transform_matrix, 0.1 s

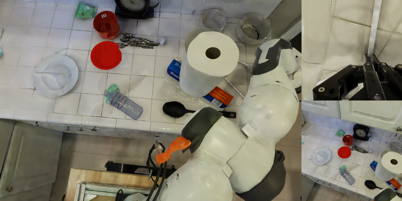R 629 -482 22, 32 12 -94, -29 96 3, 7. Camera 227 -34 860, 26 3 -97, 10 -100 0
matrix: -0.903 -0.286 0.319 0.629 -0.261 0.958 0.120 -0.482 -0.340 0.025 -0.940 0.022; gripper: 0.007

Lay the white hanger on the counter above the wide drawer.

matrix: -0.904 -0.286 0.319 0.629 -0.261 0.958 0.121 -0.482 -0.340 0.027 -0.940 0.021; gripper: 0.003
